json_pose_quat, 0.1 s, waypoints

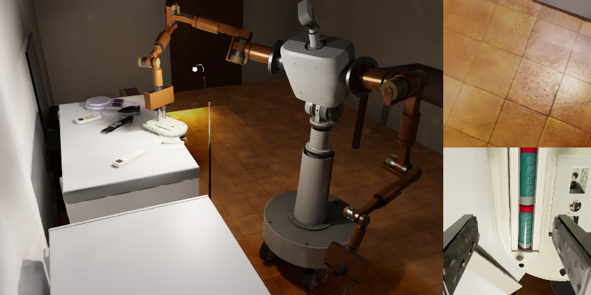R 581 -586 97, 0 1 -100, -99 -14 0, 40. L 528 457 -315, 49 -1 -87, 0 -100 1, 84. Base. Head -53 46. Camera 1598 947 850, -61 -65 -45, -73 69 0
{"right": {"position": [0.581, -0.586, 0.097], "rotation": [0.003, -0.755, 0.656, 0.002], "gripper": 0.040}, "left": {"position": [0.528, 0.457, -0.315], "rotation": [0.004, 0.968, 0.000, 0.253], "gripper": 0.084}, "base": [0.000, 0.000, 0.000], "head": [-0.927, 0.799]}

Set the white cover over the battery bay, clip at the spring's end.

{"right": {"position": [0.607, -0.515, 0.087], "rotation": [0.000, -0.892, 0.453, 0.003], "gripper": 0.048}, "base": [0.000, 0.000, -0.001], "head": [-0.922, 0.798]}
